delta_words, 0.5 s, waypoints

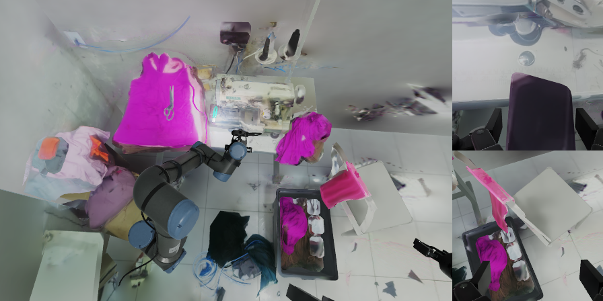R 709 915 -1, 18 88 44, 92 1 -40, 88. L 68 1252 510, 5 91 42, 99 0 -13, 74. Camera 1325, 0 93 37, 100 0 0

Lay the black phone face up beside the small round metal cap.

L right 2 down 24 away 27 close 40
